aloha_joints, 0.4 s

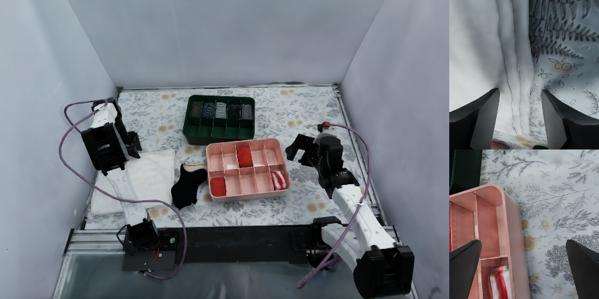R joints 6 50 32 -12 -4 22, 291 -248 145, 85 15 -51, -4 -94 -34, 88. L joints 20 135 111 -82 -3 -76, 368 416 23, -26 -4 -96, 96 10 -26, 45. Camera -178 21 951, 51 1 -86, -1 -100 -2
[0.350, 2.353, 1.942, -1.426, -0.051, -1.331, 0.51, 0.111, 0.875, 0.556, -0.214, -0.063, 0.382, 0.99]

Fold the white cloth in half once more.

[0.349, 2.374, 1.932, -1.397, -0.057, -1.333, 0.00, 0.111, 0.875, 0.556, -0.214, -0.063, 0.382, 0.99]
